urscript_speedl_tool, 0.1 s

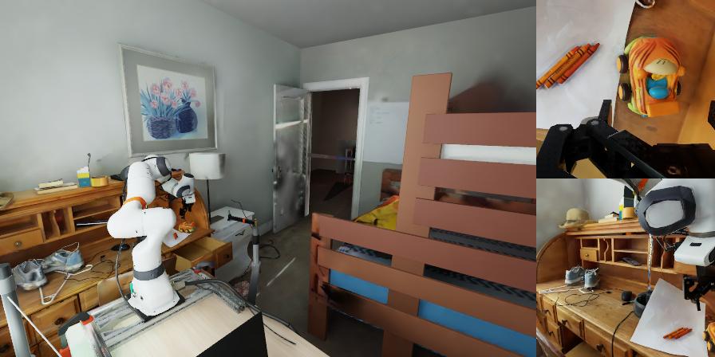R -597 660 1783, -20 93 31, 26 -25 93, 89. Camera 971, 0 21 98, 100 0 0

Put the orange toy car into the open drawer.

speedl(in_tool([0.017, 0.021, 0.002, -0.01, 0.01, -0.03]), a=5)
rq_move(0)
